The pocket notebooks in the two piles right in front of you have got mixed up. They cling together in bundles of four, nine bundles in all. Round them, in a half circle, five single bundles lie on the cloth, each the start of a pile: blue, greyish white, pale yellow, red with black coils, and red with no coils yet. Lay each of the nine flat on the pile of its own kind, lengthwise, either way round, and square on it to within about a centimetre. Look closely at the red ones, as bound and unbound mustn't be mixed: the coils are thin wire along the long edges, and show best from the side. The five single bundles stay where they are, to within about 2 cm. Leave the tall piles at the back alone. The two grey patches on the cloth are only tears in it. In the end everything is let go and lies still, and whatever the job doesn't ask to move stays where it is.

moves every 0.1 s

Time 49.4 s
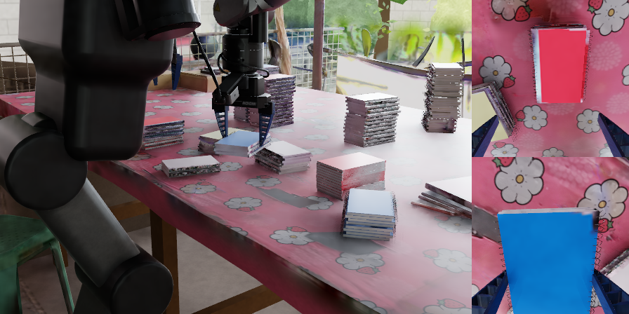C516 R508579539500600500409500541080e537483485 L451562637500600500440500580100e390474618

R550495450500497500490
R550496451500497500490
R549497451500497501490e501501434
R549498450499497501490e495503438 L503503492
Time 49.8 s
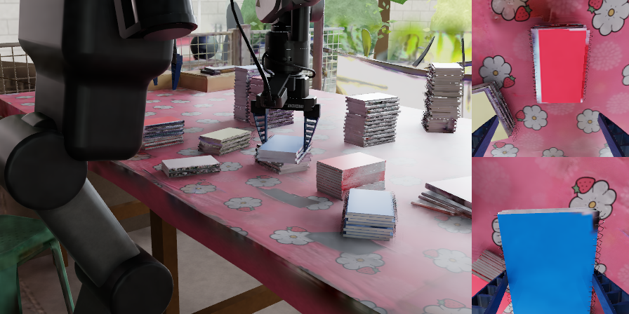C516 R529577519500600500406500533080e539481458 L451563636500600500440500580100e390474618

R549499450499498500490 L506507484500502500500
R550501450500498500490 L512514465500505500500
R550503450500497501490 L516521451500506500500
R549508451500498500490 L518525442499508500500
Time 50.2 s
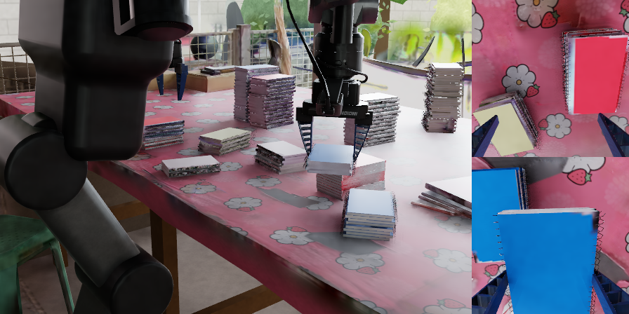C516 R550577499500600500403500526080e534480440 L458569621501600500444500583100e395476620

R547512453500499500490 L518526440499508501500
R534520463499499501490 L517527439499508501500
R525526474e500515495 L518527439499508501500
R509525488e502516499 L517528439500507501500
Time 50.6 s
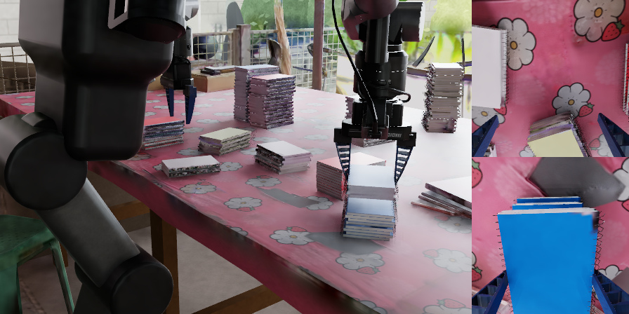C516 R564585485500600500403500524080e533483436 L466579596501600500452500588100e412482622

R501522495 L517529439500508500500e554533499
R498516500 L515528444499508501500e551536494
R499511499 L514526448498506501500
R499507499500499500522 L510519467500504500500
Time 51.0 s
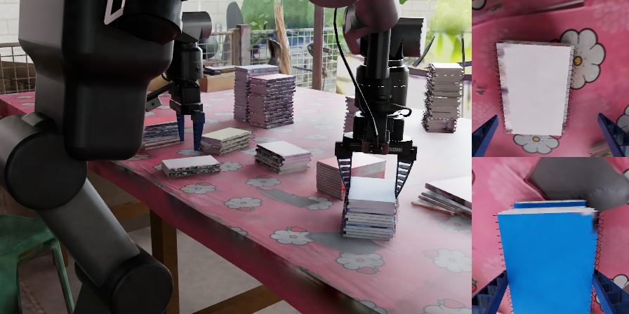C516 R564590485500600500403500525083e533486436 L473590574501600500460501592100e432494620

R499504499500499500522 L504514481
R499502499500500500515 L501508493
R499502499 L498504498
R499502499 L498502501
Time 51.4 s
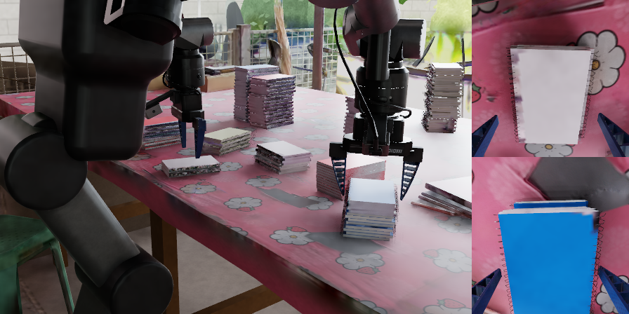C516 R564590485500600500403500524100e533486436 L474592571501600500461500592100e437497618

L498501501
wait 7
R500490500 L500508500500503500500
R500480500 L500516500500506500500
R501459498500505499500 L500519499499504501500
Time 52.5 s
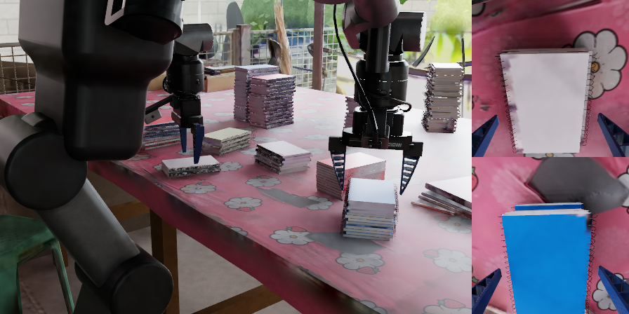C516 R563585484499600499403499526100e532484434 L473597571500600500466500594100e437499618

R500445495500510499500 L500519499
R502444493501514499500 L500515499500500500492
R502449492501516499500 L500511499500500500492
R502467494501512499500 L501505499500500500465
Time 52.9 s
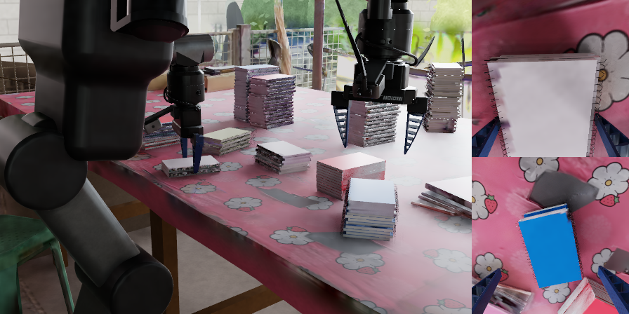C516 R563565480500600499411500545100e527477429 L473602571500600500466500594086e437503617

R501483497501507499500 L500502499500500500469
R499493498500504500500 L501494499499500500483
R500496500 L501487499499500500483
R500498501 L503477499500500499483
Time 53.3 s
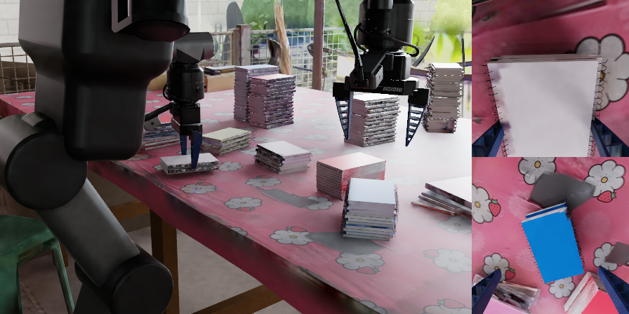C516 R563562480500600499413500550100e526476427 L473599571499600499466500594080e437501618

L503472499
L504478500
L504486500
L502493499
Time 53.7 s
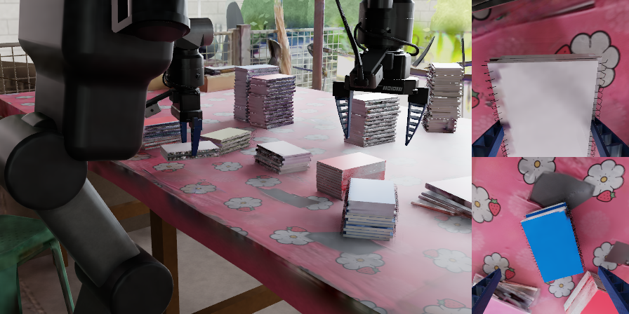C516 R563562480500600500413500550100e526476427 L473592571499600500466500594080e436496618

L502496499e502493499
L502498500e502494499
L502498500
L501499499
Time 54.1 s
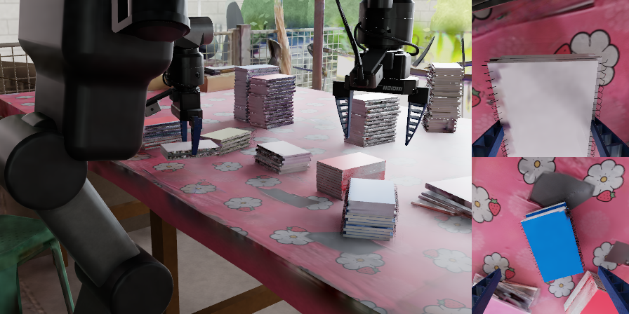C516 R563562480500600500413500550100e526476427 L473592571500600500466500594080e437495618

L502499499
L501499499
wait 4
L508497501500506500490
L516495503500511500490
L536491507500522499490
L549487509500533499490
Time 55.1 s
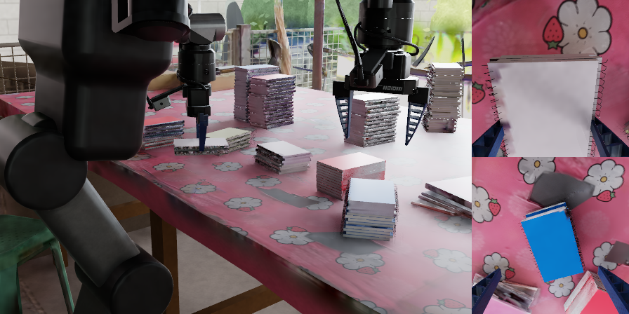C516 R563562480500600500413500550100e526476427 L483589573499600499494501600080e441493616

L559485511500537499490
L560485511500538499490
L562486512501539499490
L563488512501540499490
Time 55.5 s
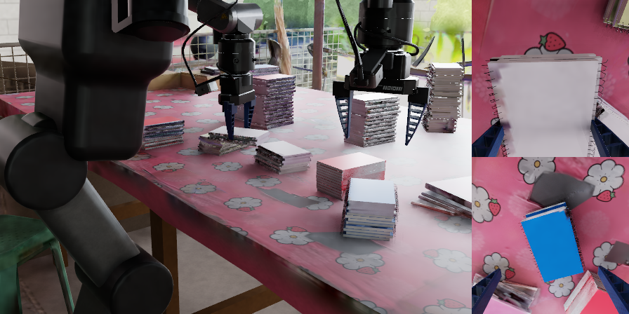C516 R563562480500600500413500550100e526476427 L507584577499600500551500586080e452492608

L561492511500540499490
L561495511500540500490
L550504509500532500490e533514462
L541513506499525500490e529517461
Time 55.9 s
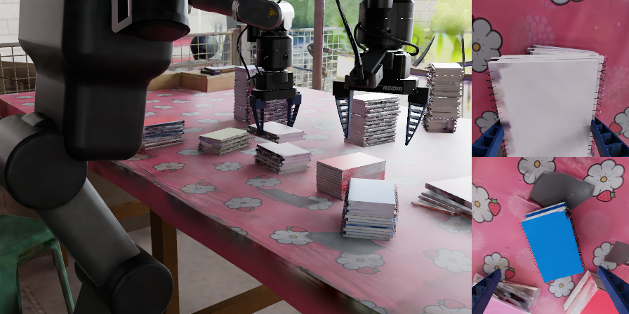C516 R563562480500600500413500550100e526476427 L528584581500600499587500549080e464497596

L519518504500510500490
L503519502
L497516502
L498511502
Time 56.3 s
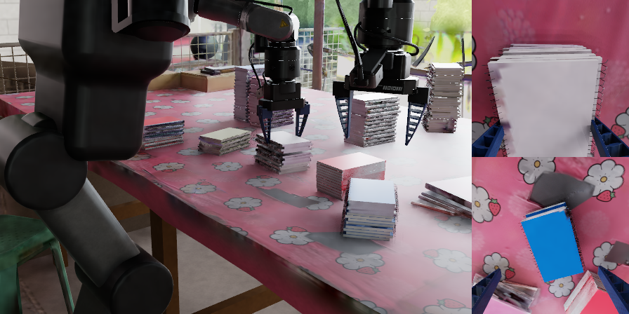C516 R563562480500600500413500550100e526476427 L531589581500600499589500545080e467501590

L499506502501500500522
L499504502500500500522
L499502501500501501515
L498502502
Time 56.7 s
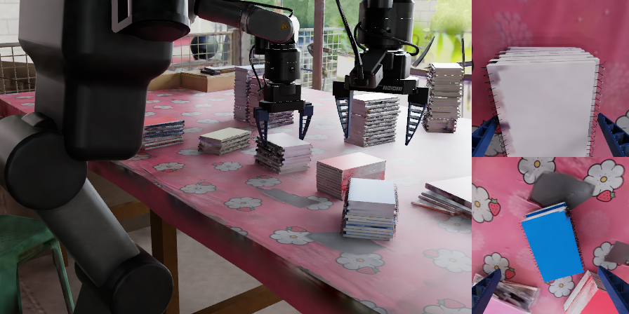C516 R563562480500600500413500550100e526476427 L532590581500600500590500544100e468502590

L498501500
hold
hold
L499487501
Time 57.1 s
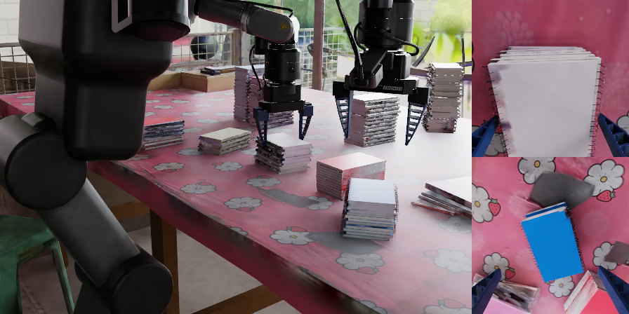C516 R563562480500600500413500550100e526476427 L531590581500600500590501544100e468501590

L499472500
L503449500
L503435500
L504450500
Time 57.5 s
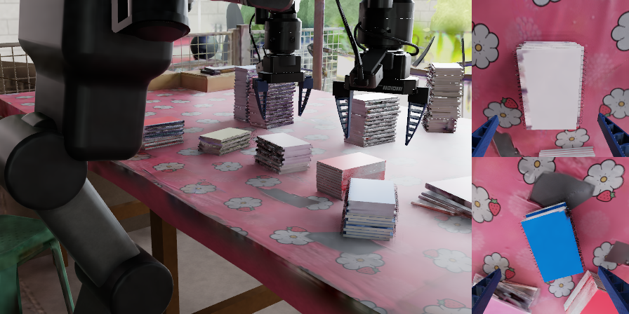C516 R563562480500600500413500550100e526476427 L531571582499600500590501544100e466492593

L503472499
L500490499
L501495500e500491499
Le500493499
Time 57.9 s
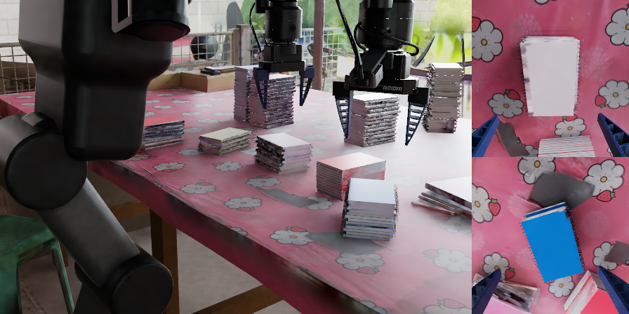C516 R563562480500600500413500550100e526476427 L531566581500600499590501544100e466488592

L501498503
hold
hold
hold
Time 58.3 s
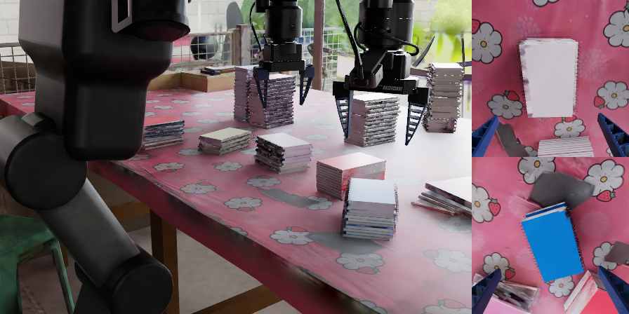C516 R563562480500600500413500550100e526476427 L531566581500600500590501544100e466487592

hold
hold
hold
hold
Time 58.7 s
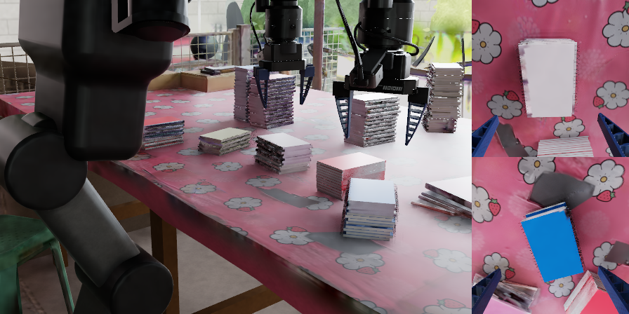C516 R563562480500600500413500550100e526476427 L531566582500600500590500544100e466487592

hold
hold
hold
hold
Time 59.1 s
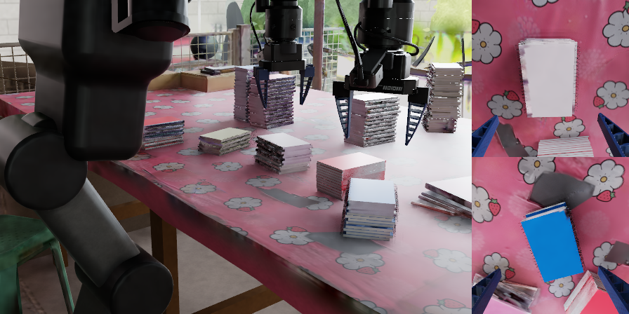C516 R563562480500600500413500550100e526476427 L531566581500600500590500544100e466487592

hold
hold
hold
hold
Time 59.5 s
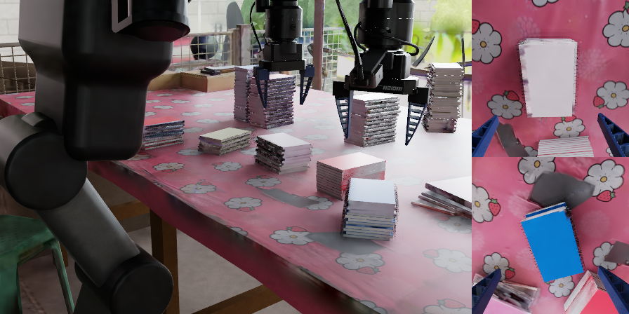C516 R563562480500600500413500550100e526476427 L531566581500600500590500544100e466487592

done
